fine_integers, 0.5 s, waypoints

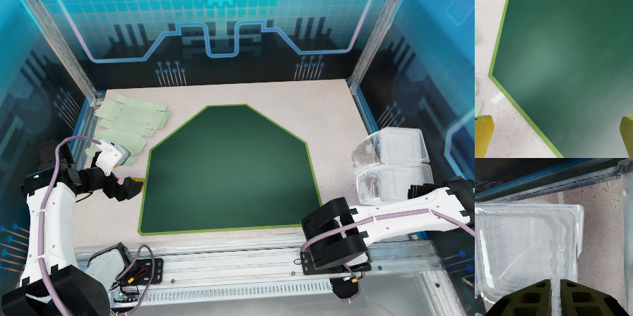R 106 -475 197, 53 -22 -82, -82 9 -56, 5. L 240 276 183, 54 -54 -65, -70 -71 0, 92. Camera -136 -6 824, 53 -3 -85, -6 -100 0
10627,-47456,19700,-17830,21006,-7771,477,23972,27585,18310,23966,-9844,11086,9242

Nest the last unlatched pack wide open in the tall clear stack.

11162,-47732,18116,-18006,21306,-7146,0,23965,27583,18307,23959,-9823,11080,9300
